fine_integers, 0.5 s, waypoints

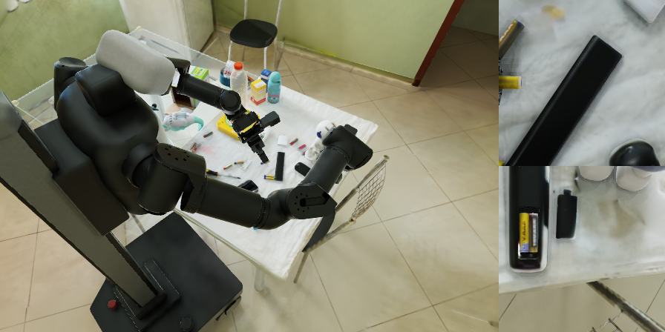R 573 -329 106, 31 6 -95, 12 -99 -2, 47. L 498 -68 29, 28 -23 -93, -32 -94 14, 9. Camera -128 -625 1090, 42 44 -80, 73 -68 1
57280,-32898,10575,-30557,-1830,-4889,4652,49771,-6832,2881,28792,-4438,4678,879

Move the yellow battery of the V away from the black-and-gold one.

57359,-32893,10561,-30538,-1825,-4927,4730,48819,-7680,2903,28916,-3851,4667,0
